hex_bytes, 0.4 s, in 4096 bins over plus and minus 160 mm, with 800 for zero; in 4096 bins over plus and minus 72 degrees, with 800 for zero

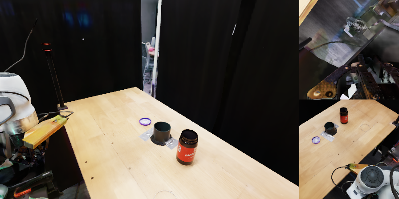R -405 480 391, -1 100 0, -23 0 -97, 18. Camera 487, 2 46 89, 100 -4 0

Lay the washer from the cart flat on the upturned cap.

8B67D26E37AB7737FDFEE
